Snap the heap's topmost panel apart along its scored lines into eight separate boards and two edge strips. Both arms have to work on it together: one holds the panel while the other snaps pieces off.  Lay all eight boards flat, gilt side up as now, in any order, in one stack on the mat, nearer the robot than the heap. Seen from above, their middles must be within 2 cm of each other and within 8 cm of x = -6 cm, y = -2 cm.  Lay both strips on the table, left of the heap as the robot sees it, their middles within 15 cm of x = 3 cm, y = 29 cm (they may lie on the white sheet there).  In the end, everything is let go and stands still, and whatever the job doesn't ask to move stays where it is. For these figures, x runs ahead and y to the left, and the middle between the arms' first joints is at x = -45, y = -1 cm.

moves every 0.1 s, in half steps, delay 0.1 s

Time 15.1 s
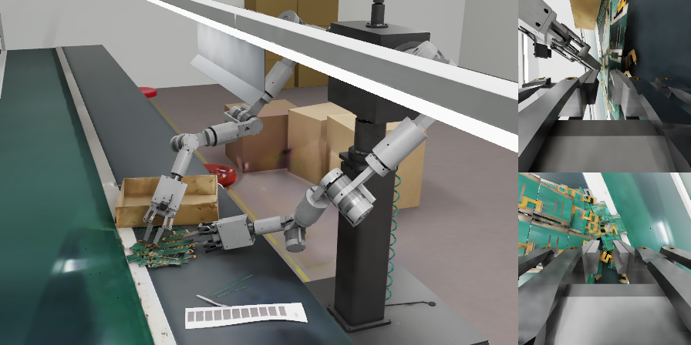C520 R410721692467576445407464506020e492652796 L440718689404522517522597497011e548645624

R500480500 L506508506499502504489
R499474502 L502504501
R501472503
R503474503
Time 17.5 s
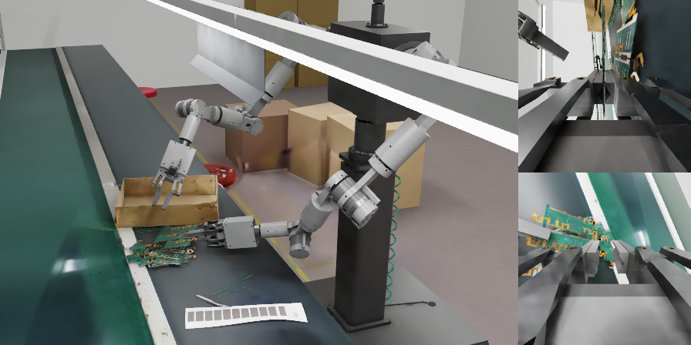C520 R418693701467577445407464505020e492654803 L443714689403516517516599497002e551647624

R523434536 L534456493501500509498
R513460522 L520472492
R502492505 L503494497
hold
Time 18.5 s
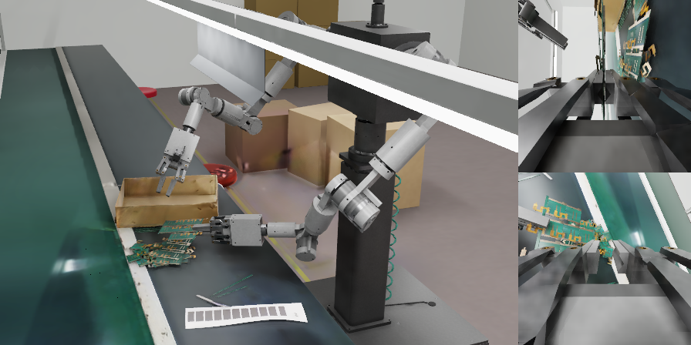C520 R421684705467576444407464506020e491655805 L447705682402504521503600495002e550645613

L526452403486526533498e493484406
L550454390486532533498e497478395
L584466390487542529498e504472389
L614480388491550520498e511466385
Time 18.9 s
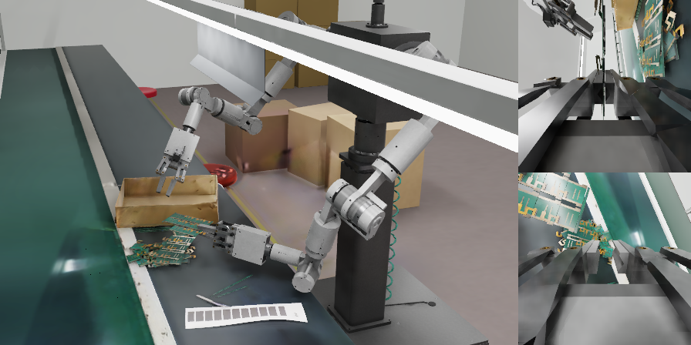C520 R421684705467576444407464506020e491655805 L458695660412484545477597490002e549641593

L644496382489554507498e517458381
L665502376491554495498e522450385
L676502370495552483498e529450394
L678500370499546474498e534450406
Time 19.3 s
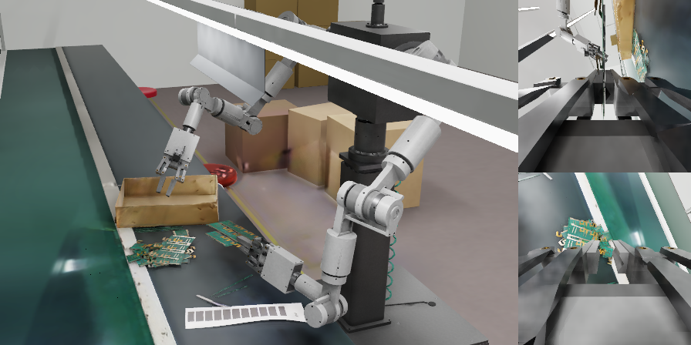C520 R421684705467576444407464506020e491655805 L493695634437488577477597496002e554631570

L669494378498538470499e535454419
L645490397498530470499e532458435
L606486423500520477499e527470454
L561490454501510485499e518484474
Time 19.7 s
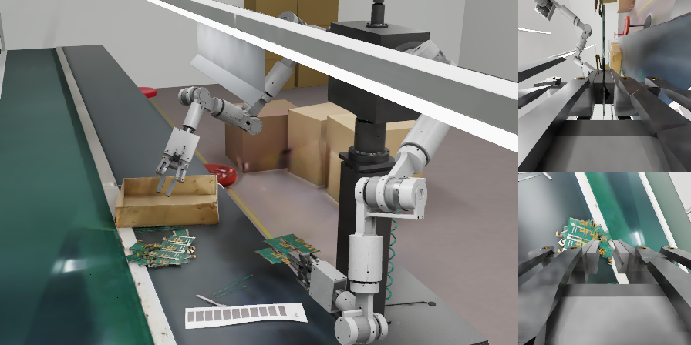C520 R421684705467576444407464506020e491655805 L524693612455500589498600499002e559623556

L523496483500504494499e507496492
L505500498
hold
hold
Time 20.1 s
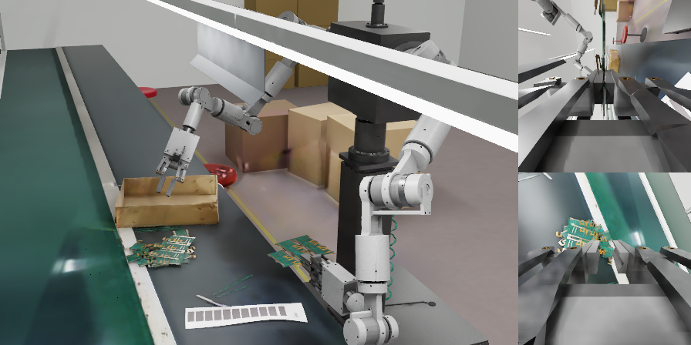C520 R421684705467576444407464506020e491655805 L527692610457501590501600500002e561621553

hold
R505500491499496502500e498500499
R519498464500486511500e501500496
R538494431501472522500e503500492
R561492401500460530500e504502489
R587494380499450538500e507502487
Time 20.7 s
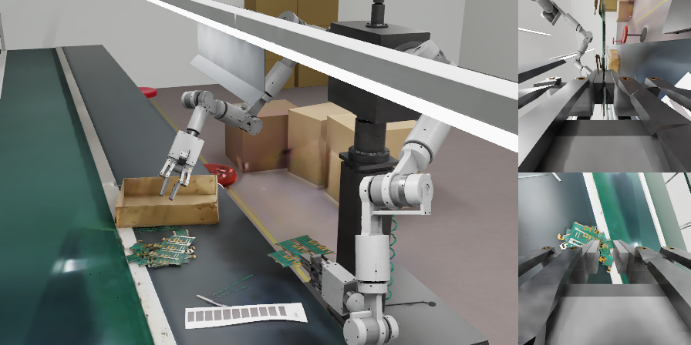C520 R428684693467572439414451488020e492655804 L527692610457501590501600500002e561621553

R612494370497442544500e507502487
R637496366497438545500e507502486
R656500371495438549500e506502483
R673504385491438550500e505502487
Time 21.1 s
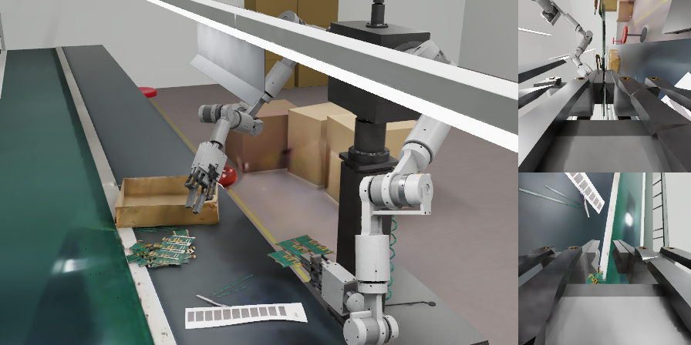C520 R456683664476560424450425457020e493655801 L527692610457501590501600500002e561621553

R683508404490438547500e504502489
R681512427490442545500e502500488
R672514447490448541500e500500489
R654516466488454534500e499498491
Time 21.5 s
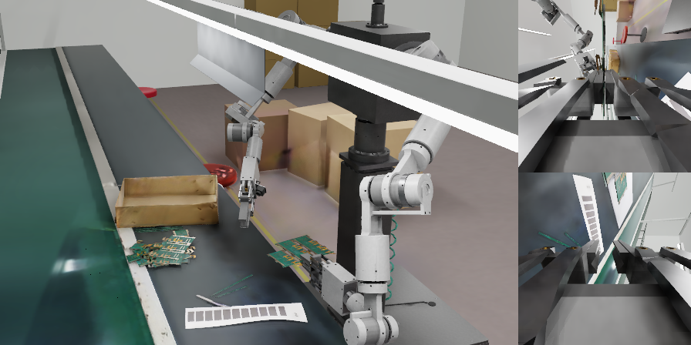C520 R495686647494548413501412452020e494656799 L527692610457501590501600500002e561621553

R629518482491462526500e499500496
R594514491493474519500e500500494
R554508498496486511500e499500497
R517502500499494504500e500500500
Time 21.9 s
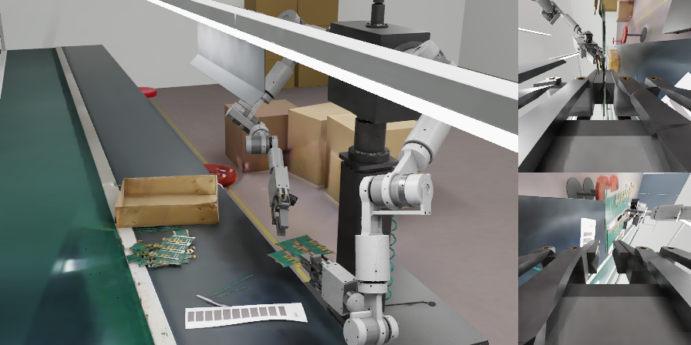C520 R517689645506543410524412459020e494655798 L527692610457501590501600500002e561621553

hold
hold
hold
hold
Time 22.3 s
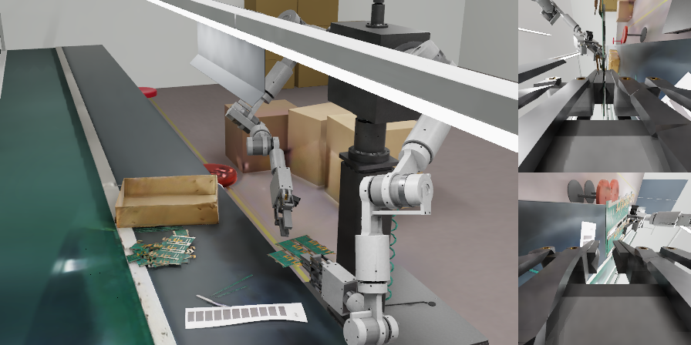C520 R517689645507543410524412459020e495655796 L527692610457501590501600500002e561621553

R503506486497502501500e512502490
R505514462497502503500e523500470
R506516460499502504500e523498466
R505506480e512498483
R501500496
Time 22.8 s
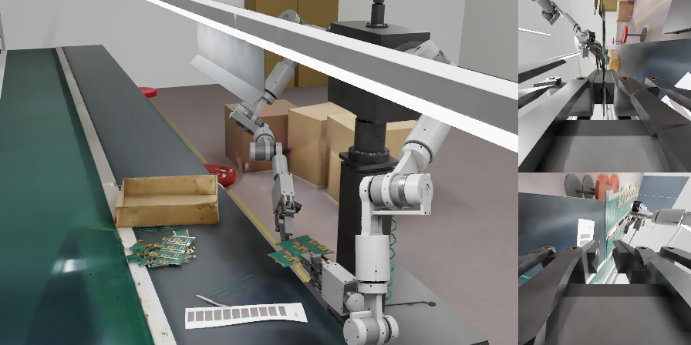C520 R518691638504542409525412461020e497655793 L527692610457501590501600500002e561621553

hold
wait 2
R499502497
R499502496
hold
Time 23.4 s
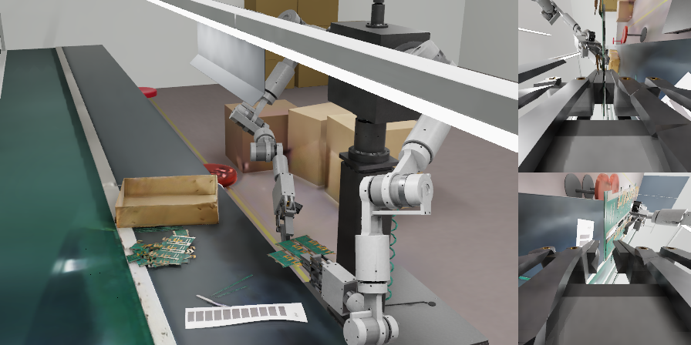C520 R517691638504542409525412460020e498655792 L527692610457501590501600500002e561621553

hold
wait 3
R501502498
R501502496
hold
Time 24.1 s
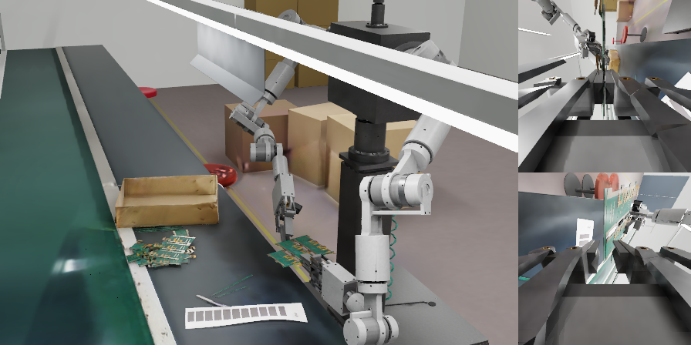C520 R518691637504542409525412461020e498655792 L527692610457501590501600500002e561621553

hold
hold
hold
hold
R499500502
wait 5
R499498502500500500480
R500500500500500500480
